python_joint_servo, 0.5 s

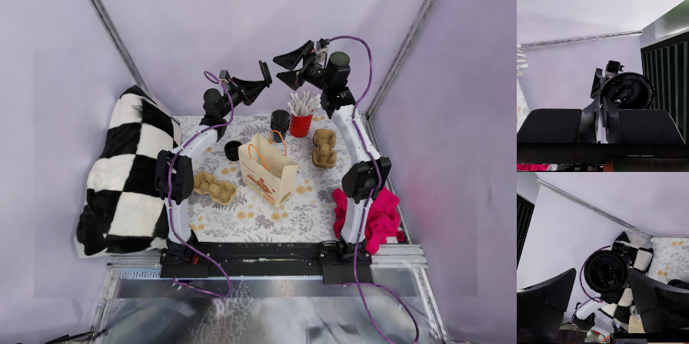R joints 12 115 122 0 -38 71, 508 -52 476, 61 78 11, 38 -17 -91, 84. L joints -19 117 96 40 31 -100, 507 8 411, 60 -75 29, -19 23 96, 7. Camera -184 4 957, 51 2 -86, 1 -100 -2
right.servo_j([0.214, 2.014, 2.137, 0.007, -0.672, 1.248])
right.gripper.move(0.084)
left.servo_j([-0.338, 2.034, 1.682, 0.692, 0.533, -1.752])
left.gripper.move(0.007)

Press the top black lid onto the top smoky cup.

right.servo_j([0.220, 2.009, 2.104, 0.038, -0.664, 1.267])
right.gripper.move(0.085)
left.gripper.move(0.000)
